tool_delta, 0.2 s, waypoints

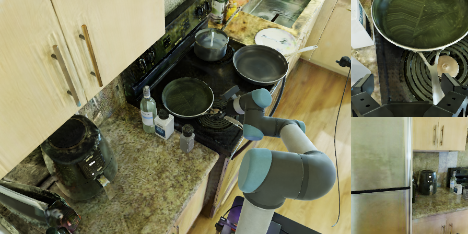R 199 1081 851, -47 80 37, 70 8 71, 85. Camera 1273, 0 79 61, 100 0 0

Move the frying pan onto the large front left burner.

R488544513498508490500
